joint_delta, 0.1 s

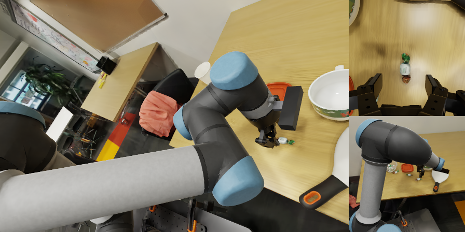R joints -232 -64 107 -133 -90 47, 457 -368 78, -1 1 -100, -99 15 1, 58. Camera 241 -516 585, 36 71 -60, 27 -70 -67

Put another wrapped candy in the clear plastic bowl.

R500497501500500500501
